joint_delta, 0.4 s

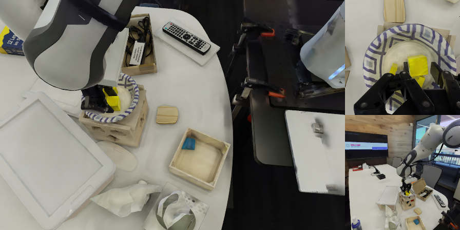R joints 35 44 -22 -104 24 131 -2, 570 157 161, -20 0 -98, 1 100 0, 43. Camera 385 441 679, 4 -44 -90, -100 -7 -1

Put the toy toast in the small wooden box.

R504489495498494490504501
